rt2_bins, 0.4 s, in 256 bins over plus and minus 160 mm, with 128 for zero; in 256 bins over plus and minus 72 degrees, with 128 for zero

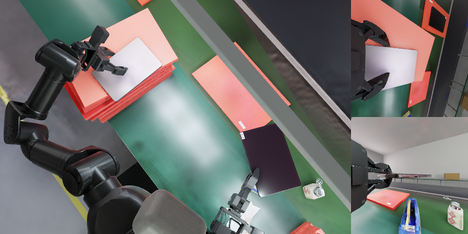R 441 -93 246, 94 34 -4, -4 -1 -100, 10. L 297 585 211, 57 -13 -81, 4 -98 18, 91. Camera 180 71 1395, 12 16 -98, 79 -61 0

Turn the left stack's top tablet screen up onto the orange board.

0 128 128 128 128 128 128 255 129 119 128 128 128 128 9
